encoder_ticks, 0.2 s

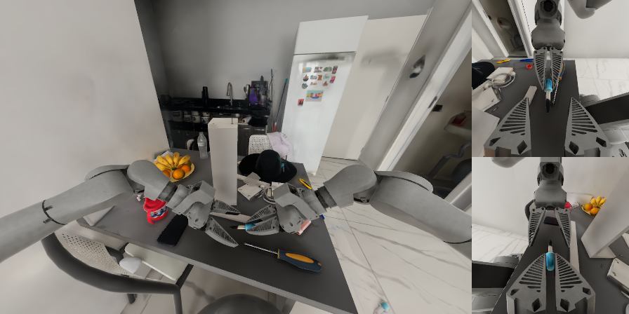R joints -54 -65 4 -146 36 -46 55, 342 -28 95, 12 75 -65, 99 -6 11, 20. L joints 42 71 11 -137 -38 32 -59, 343 26 91, 0 -77 -63, -99 8 -10, 99. Base. Camera 39 26 524, 89 -1 -46, 0 -100 0
1439,1306,2088,388,2454,1527,2673,20,2529,2859,2169,492,1619,2411,1376,99,0,0,2048

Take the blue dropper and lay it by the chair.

1439,1306,2088,388,2454,1527,2673,0,2521,2857,2177,491,1621,2412,1379,101,0,0,2048
